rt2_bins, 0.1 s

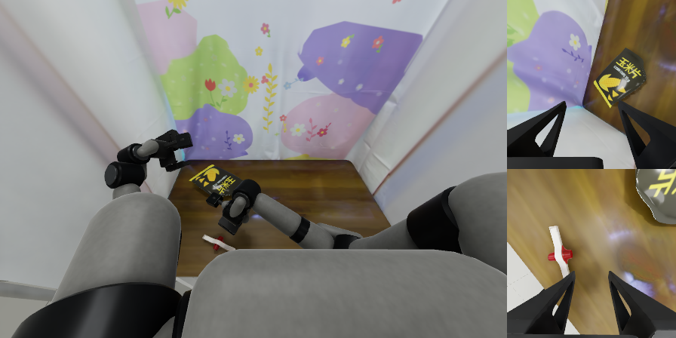R 337 139 87, 16 24 -96, 87 -50 2, 53. L 528 317 267, 64 -37 -67, -76 -27 -59, 86. Base. Camera 67 61 661, 69 -1 -72, 0 -100 1

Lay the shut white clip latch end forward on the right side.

0 125 137 125 122 131 131 106 128 128 128 127 129 128 5 128 128 128
